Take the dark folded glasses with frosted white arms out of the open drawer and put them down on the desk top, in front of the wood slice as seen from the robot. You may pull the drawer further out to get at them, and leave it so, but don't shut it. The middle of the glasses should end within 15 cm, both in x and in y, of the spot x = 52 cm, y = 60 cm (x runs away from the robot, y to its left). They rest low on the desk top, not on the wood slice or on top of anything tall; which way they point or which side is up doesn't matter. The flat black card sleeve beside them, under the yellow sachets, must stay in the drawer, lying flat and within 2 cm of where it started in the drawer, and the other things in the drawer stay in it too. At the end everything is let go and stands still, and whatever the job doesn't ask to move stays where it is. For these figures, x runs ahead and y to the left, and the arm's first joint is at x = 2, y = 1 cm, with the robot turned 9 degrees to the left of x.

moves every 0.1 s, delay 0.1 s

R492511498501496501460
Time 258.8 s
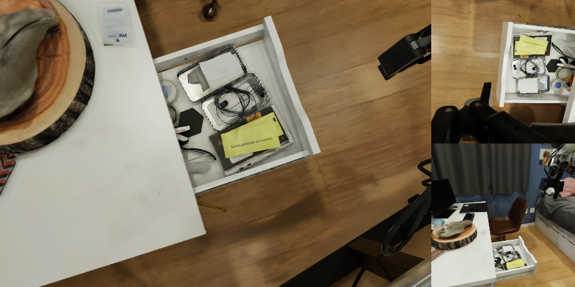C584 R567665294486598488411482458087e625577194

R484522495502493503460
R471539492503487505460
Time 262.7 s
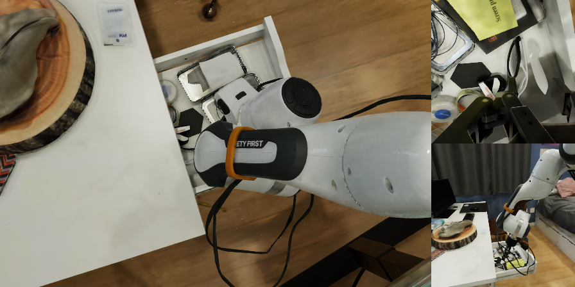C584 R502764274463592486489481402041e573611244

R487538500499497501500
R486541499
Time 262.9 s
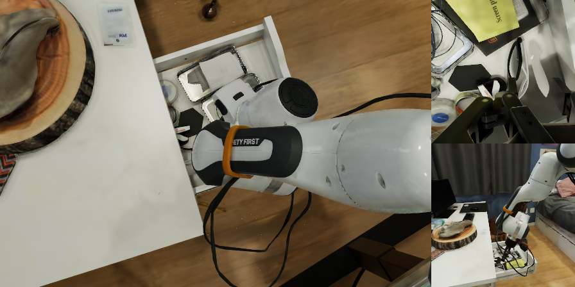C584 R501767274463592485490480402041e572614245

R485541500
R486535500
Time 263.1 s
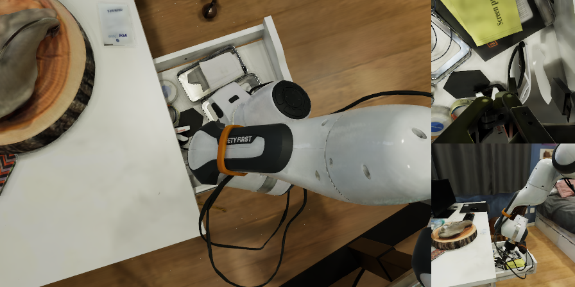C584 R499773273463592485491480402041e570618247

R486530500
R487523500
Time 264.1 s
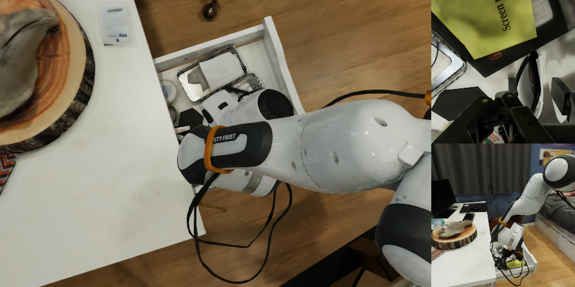C584 R495784273463591484491480403041e566630251

R499501499500499499460
R500501499500499499461
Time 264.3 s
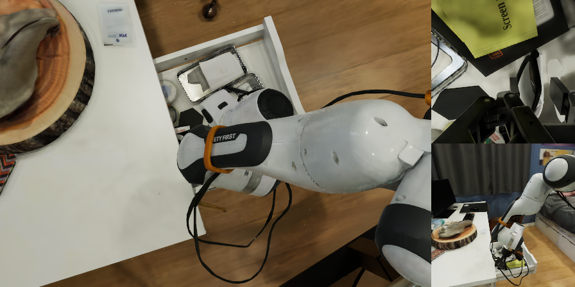C584 R494784273462591485491480403034e566630251

R500501499500499499471
R501501500500499499477
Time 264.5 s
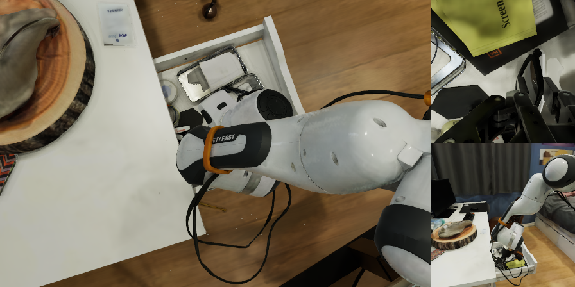C584 R494784272463591484491480402022e566630251

R502501500500499499478
R502501500500500499478
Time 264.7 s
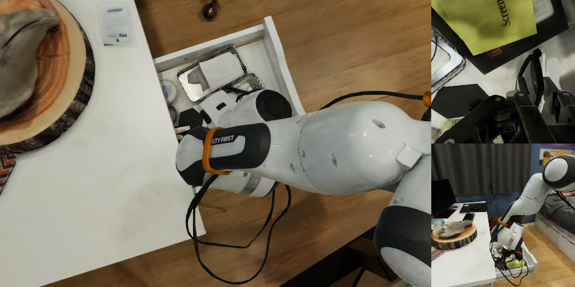C584 R494784273463592485492480402022e566630251

R502501500
R503501500
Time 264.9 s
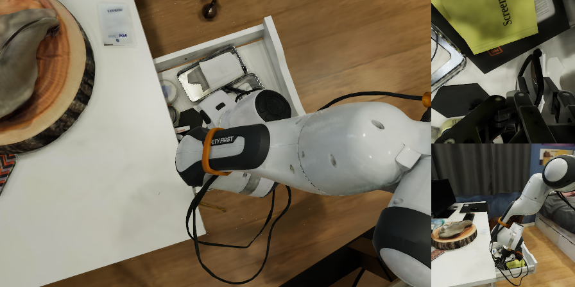C584 R494784273463592485492481402022e565630250

R503501499
R503501499
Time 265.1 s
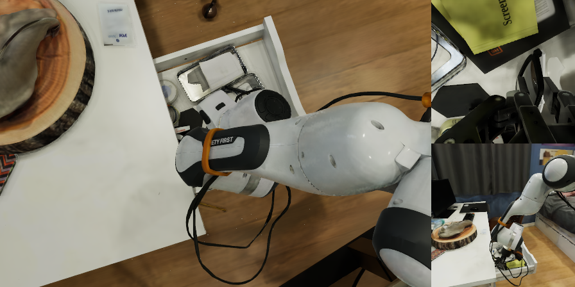C584 R494784273463592485492481402022e565630250

R503495499
R503489499
R503482499499500497490
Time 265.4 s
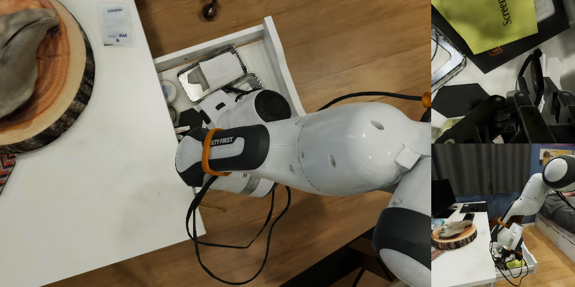C584 R494784273463592485492481402022e565630250

R504475499499500496490
R506471497499500495490
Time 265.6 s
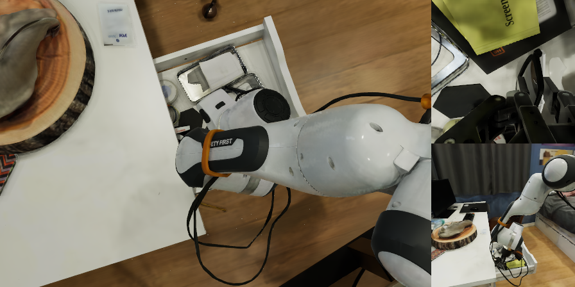C584 R494784274464592485491481402022e565629249

R507469494499499495490
R515471492498499495490
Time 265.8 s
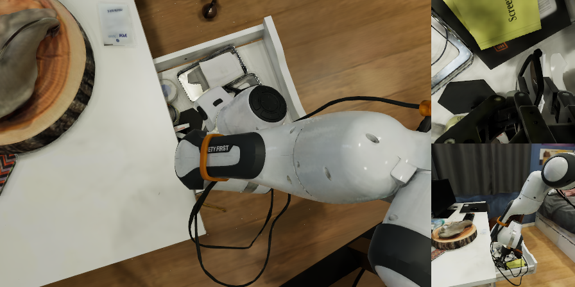C584 R494782274467593486490481402022e563627247

R522474492498499495490
R532476492498500497490
